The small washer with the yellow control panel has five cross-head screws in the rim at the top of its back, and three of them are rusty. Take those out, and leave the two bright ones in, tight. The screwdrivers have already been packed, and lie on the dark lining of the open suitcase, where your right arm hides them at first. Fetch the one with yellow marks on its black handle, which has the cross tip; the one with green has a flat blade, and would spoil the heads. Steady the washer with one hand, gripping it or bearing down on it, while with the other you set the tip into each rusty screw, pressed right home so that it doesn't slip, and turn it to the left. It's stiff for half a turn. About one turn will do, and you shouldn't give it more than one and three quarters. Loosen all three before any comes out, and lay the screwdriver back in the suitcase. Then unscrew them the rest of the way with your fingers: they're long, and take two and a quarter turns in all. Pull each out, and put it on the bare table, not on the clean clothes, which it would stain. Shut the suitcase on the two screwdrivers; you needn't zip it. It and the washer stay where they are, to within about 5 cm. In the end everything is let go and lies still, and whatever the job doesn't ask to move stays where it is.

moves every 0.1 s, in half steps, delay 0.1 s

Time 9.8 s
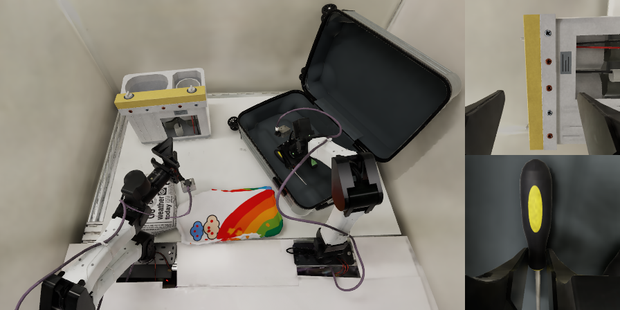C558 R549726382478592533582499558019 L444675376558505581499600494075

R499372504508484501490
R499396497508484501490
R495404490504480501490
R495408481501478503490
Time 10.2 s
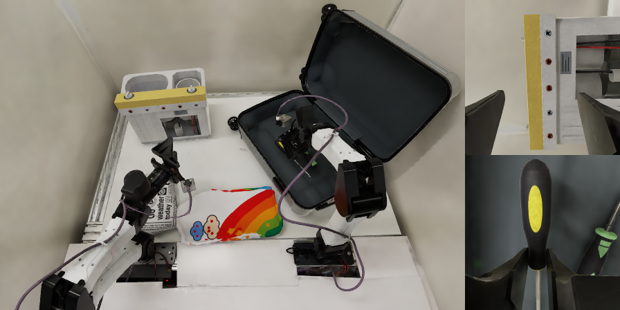C558 R548711385477590536579496562019 L444675376558505581499600494075

R494398483501476503490
R484386485505472504490
R477382482507466505490
R478410479505470504490
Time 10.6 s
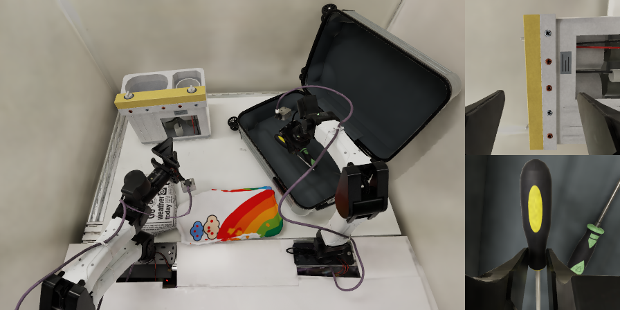C558 R547699385473590534573495569019 L444675376558505581499600494075

R463426473507464505490
R451440466505458504490
R428448465509448504490
R415450471515442506490
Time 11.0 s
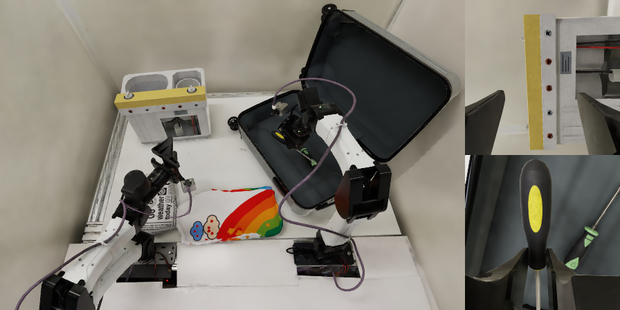C558 R542692383468589531561494579019 L444675376558505581499600494075

R409462470514438508490
R410468471514438508490
R409468475516438508490
R407470478516438508490
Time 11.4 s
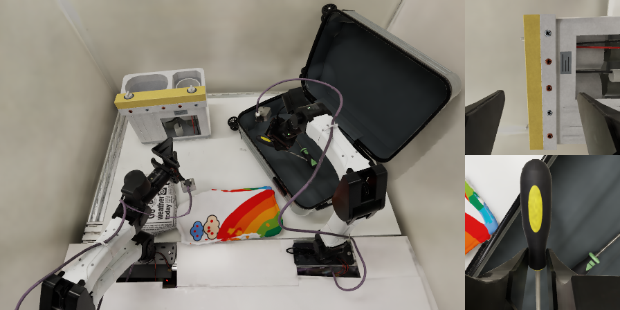C558 R530690379459588526538491592019 L444675376558505581499600494075

R405476480516438508490
R407480480514438508490
R407484478512438507490
R407484480512438507490
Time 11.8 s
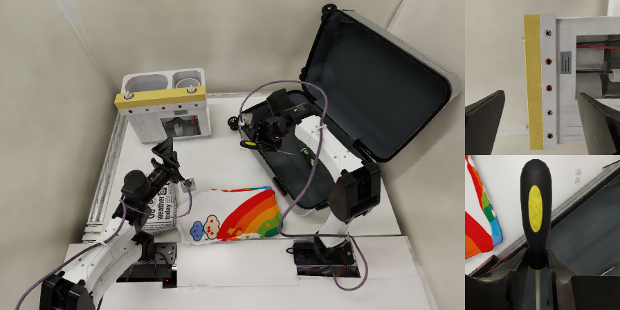C558 R517689376452585519511485598019 L444675376558505581499600494075

R407482478512438509490 L516506482502510507500
R406482476512436509490 L533514466504518517500
R410484473512436509490 L548522450507526526500
R409484470510436508490 L554530444508530533500
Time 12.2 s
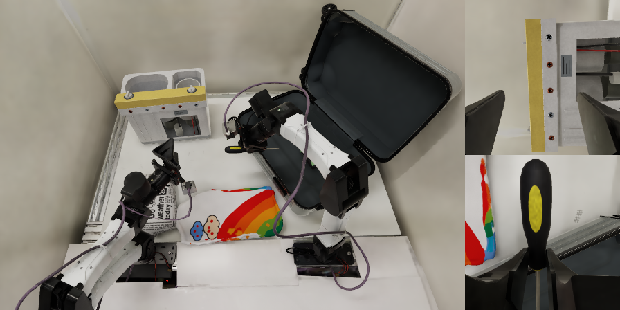C558 R504689374447584510484479596019 L447674372563505578496600497075

R416484469510440508490 L550538449507530537500
R426484471508446507490 L543540457503526536500
R440484472506452507490 L538540463502522533500
R462484476502466505490 L526530474501516524500
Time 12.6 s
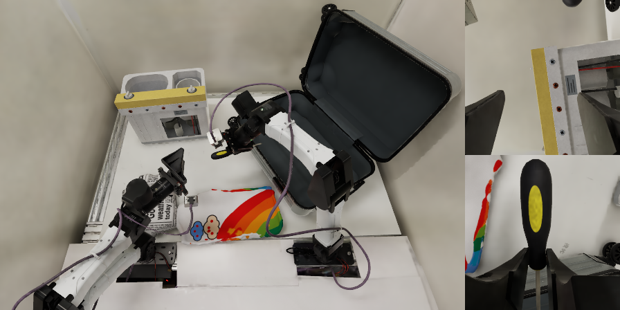C558 R492689372444583501461473588019 L455677365571511569483598503075

R468486479500470504490 L521524478503514520500
R473488476499474504490 L516520482503512519500
R470486477500474506490 L518518481504512517500
R471488476498476506490 L518516481503512514500
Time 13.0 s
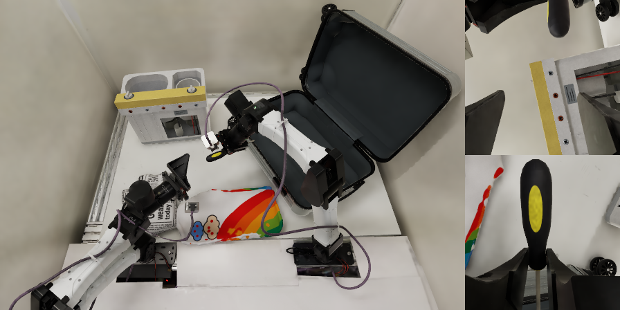C558 R489688372445583497453471583019 L458679363574515566476597505075

R474488474498478506490 L518514481503512514500
R474486479498480506490 L515514484503510514500
R475488477498480506490 L515512484504510512500
R477488478498480506490 L511510487502508512500
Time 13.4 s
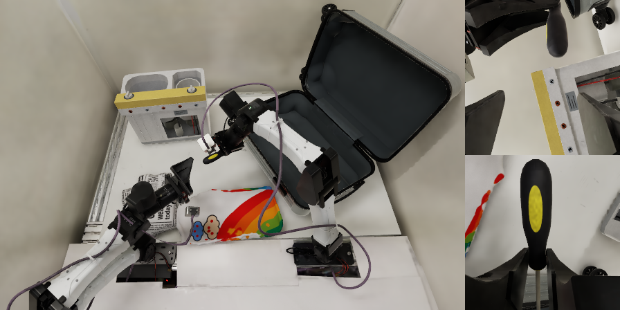C558 R486688371445583495447470579019 L461680360576518562472596507075

R483488478495484507490 L506506491503506508500
R488488480495488507490 L502506494502502507500
R492488482493490506490 L501502496502502505500
R494486483495490507490
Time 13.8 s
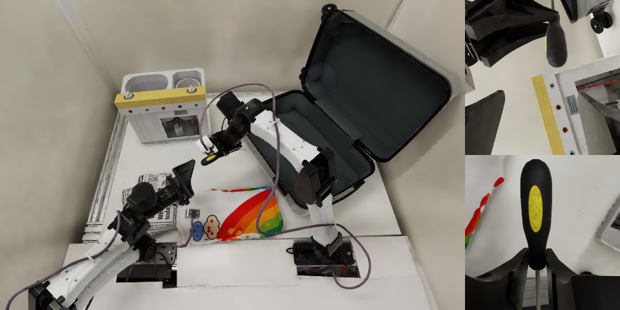C558 R484689370445583493444470577019 L461681359577519560470595508075

R493486484495492507490
R494488483496492505490
R495488485496494505490
R495490490497496503490
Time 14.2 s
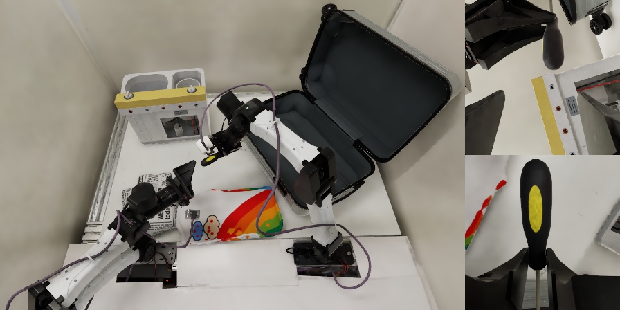C558 R484688369444582491443470576019 L462681359577520560469595508075

R498494493
L500496500
L499494502
L499494502
